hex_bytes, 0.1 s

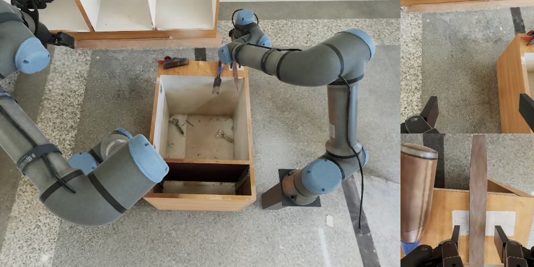R 202 1039 851, 1 100 -1, 100 -1 5, 41. L -470 642 602, 2 88 47, 100 -2 -2, 88. Camera 1065, 1 92 40, 100 -1 0

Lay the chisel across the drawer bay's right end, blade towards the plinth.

8067BD6DE80C79886F845800800800800800800000
